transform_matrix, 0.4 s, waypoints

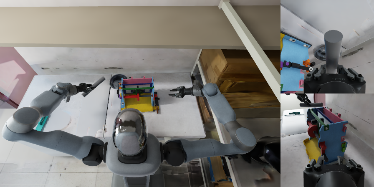R 477 -269 225, 30 78 -55, 94 -35 0, 39. L 537 348 230, 63 -46 -63, 66 75 11, 31. Camera -174 -43 1177, 56 1 -83, 1 -100 -1
right matrix: 0.192 0.935 0.297 0.477 0.517 -0.354 0.780 -0.269 0.834 0.003 -0.551 0.225; gripper: 0.039
left matrix: -0.416 0.656 0.630 0.537 0.483 0.746 -0.459 0.348 -0.771 0.113 -0.627 0.230; gripper: 0.031

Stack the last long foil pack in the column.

left matrix: -0.192 0.831 0.522 0.573 0.615 0.517 -0.596 0.218 -0.765 0.206 -0.611 0.299; gripper: 0.024
